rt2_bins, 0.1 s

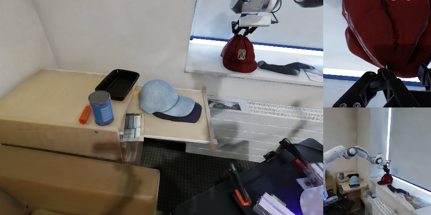R 773 -422 134, 31 -28 -91, 54 84 -7, 37. Camera 70 425 438, 67 -35 -66, -43 -90 6

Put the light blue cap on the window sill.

0 124 132 135 128 128 128 25
